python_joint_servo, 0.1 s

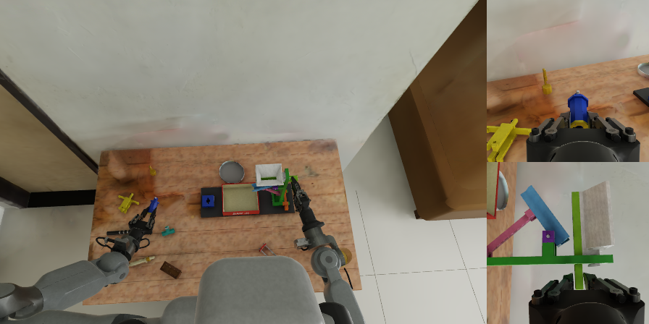R joints 87 -62 -147 121 -66 2 1, 487 -219 220, 97 25 -1, 1 1 100, 19. L joints 149 10 -59 -110 -71 -28 -23, 445 327 76, 87 -25 -43, -28 -96 -1, 26. Camera 48 -18 1272, 44 -2 -90, -4 -100 0
right.servo_j([1.520, -1.091, -2.560, 2.103, -1.151, 0.029, 0.021])
right.gripper.move(0.019)
left.servo_j([2.593, 0.166, -1.036, -1.928, -1.232, -0.481, -0.394])
left.gripper.move(0.026)

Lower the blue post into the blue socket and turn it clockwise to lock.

right.servo_j([1.516, -1.093, -2.557, 2.105, -1.154, 0.032, 0.022])
left.servo_j([2.550, 0.102, -1.033, -1.969, -1.164, -0.408, -0.386])
left.gripper.move(0.000)
